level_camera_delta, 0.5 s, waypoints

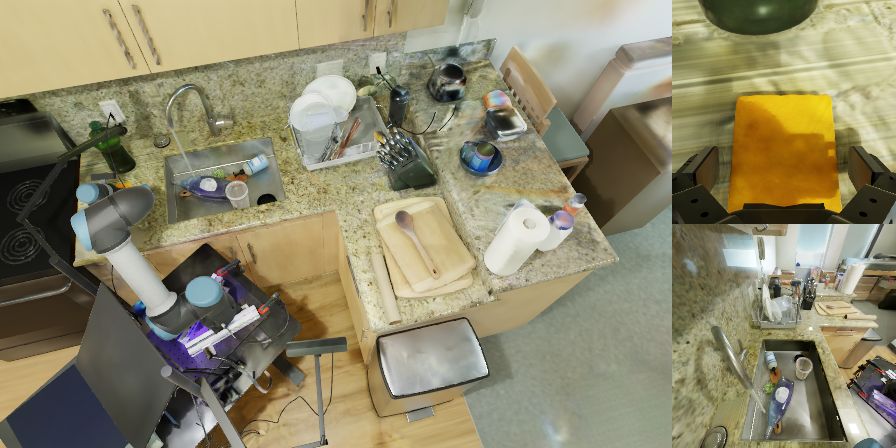R -950 1569 1083, -5 81 58, 100 0 9, 85. Camera 1592, 0 86 51, 100 0 0

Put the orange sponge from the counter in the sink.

R499498505501500500460
